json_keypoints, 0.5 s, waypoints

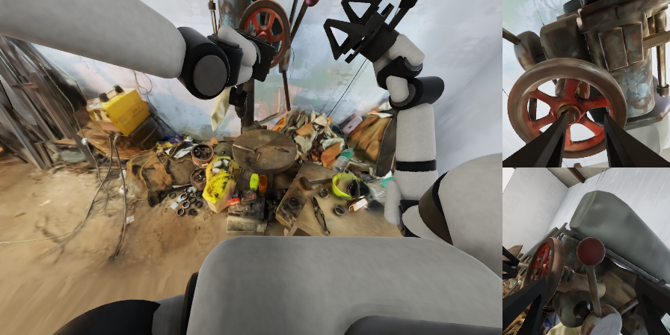R 537 -133 769, 41 81 42, 67 -58 46, 79. L 527 64 705, 100 -10 2, 9 95 30, 33. Base. Camera 64 61 756, 69 1 -72, 1 -100 0
{"right": {"points": [487.9, -229.7, 718.6, 503.8, -104.1, 746.6, 570.2, -161.2, 791.8]}, "left": {"points": [407.8, 75.2, 703.2, 529.6, 89.1, 713.3, 524.9, 38.4, 697.0]}, "base": [0.0, 0.0, 0.000]}

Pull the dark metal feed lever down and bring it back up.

{"right": {"points": [515.9, -178.6, 738.6, 535.3, -56.4, 768.9, 593.6, -105.1, 807.7]}, "left": {"points": [408.0, 75.2, 703.4, 529.7, 89.5, 713.5, 525.0, 38.0, 697.0]}, "base": [0.0, 0.0, -0.002]}
